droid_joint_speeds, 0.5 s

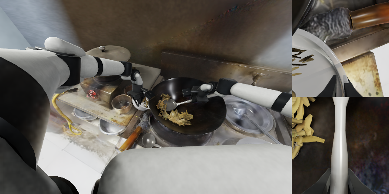R joints -27 62 -42 -109 -15 22 -54, 513 -237 147, 22 19 -96, 97 2 23, 15. L joints -72 20 -89 -60 5 -13 -76, 479 103 175, -34 3 -94, -69 67 27, 7. Torso joints 689. Base. Camera 65 55 678, 68 0 -73, -3 -100 -3

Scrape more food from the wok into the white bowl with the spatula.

[0.08, -0.02, 0.09, -0.02, 0.04, -0.02, -0.05, 1.00, 0.00, 0.00, 0.00, 0.00, 0.00, 0.00, 0.00, 1.00, 0.000, 0.000, 0.000, 0.000]
